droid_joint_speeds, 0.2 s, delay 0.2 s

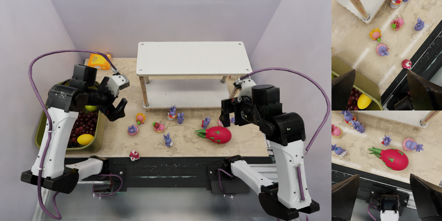R joints 14 52 87 -81 -3 1, 162 -255 327, 66 21 -73, 27 -96 -4, 86. L joints -15 67 92 -80 24 30, 205 197 318, 40 -52 -75, -79 -61 0, 86. Camera -167 9 954, 49 -1 -87, -1 -100 1

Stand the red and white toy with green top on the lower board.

[-0.03, 0.01, 0.00, 0.01, -0.02, -0.03, 0.00, 0.01, 0.00, -0.01, 0.00, 0.01, 0.02, 0.00]
